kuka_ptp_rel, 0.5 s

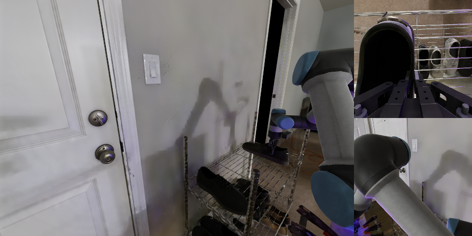R joints -237 -47 93 -134 -89 -237, 474 -473 -35, 0 3 -100, -1 100 3, 6. Camera 154 553 466, 79 -55 -26, -58 -81 -4

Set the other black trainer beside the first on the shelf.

PTP_REL {A1 2.02, A2 -1.24, A3 2.91, A4 -2.21, A5 0.48, A6 23.60}
GRIP(0.0)
